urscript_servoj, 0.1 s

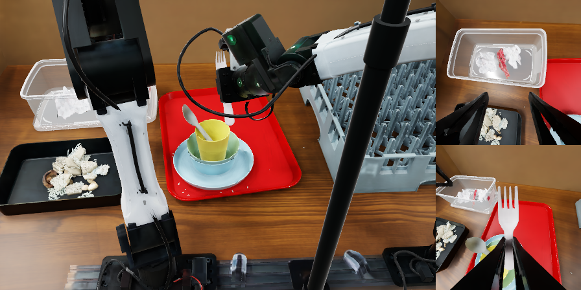R joints 55 102 74 -11 26 25, 338 117 189, 74 34 -58, 35 -93 -10, 13. L joints 19 100 86 -42 -1 11, 432 389 198, 54 18 -82, 16 -98 -10, 65. Camera -335 164 626, 75 -3 -67, -4 -100 0
servoj([0.9569, 1.7768, 1.2875, -0.1860, 0.4471, 0.4387]) # right
rq_move(219) # right
servoj([0.3285, 1.7383, 1.4924, -0.7326, -0.0105, 0.1985]) # left
rq_move(81) # left

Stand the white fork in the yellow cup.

servoj([1.0227, 1.7978, 1.2169, 0.1123, 0.5402, 0.2384]) # right
rq_move(255) # right
rq_move(78) # left
